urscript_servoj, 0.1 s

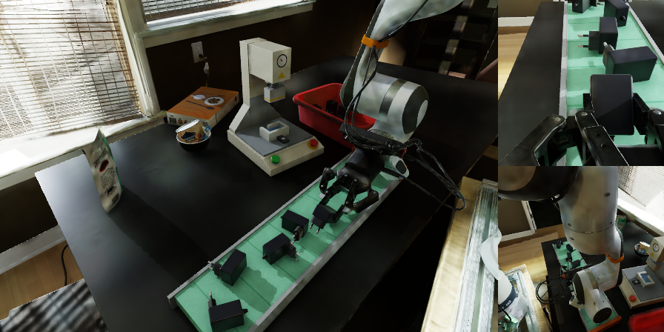R joints -36 34 6 -145 69 118 5, 340 40 68, 17 89 -43, 98 -19 0, 40. Camera 191 502 535, 51 -63 -59, -80 -60 -4
servoj([-0.6200, 0.5865, 0.1130, -2.5257, 1.2030, 2.0616, 0.0854])
rq_move(140)

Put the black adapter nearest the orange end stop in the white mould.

servoj([-0.6262, 0.5108, 0.1010, -2.5563, 1.1711, 2.0306, 0.1258])
rq_move(254)
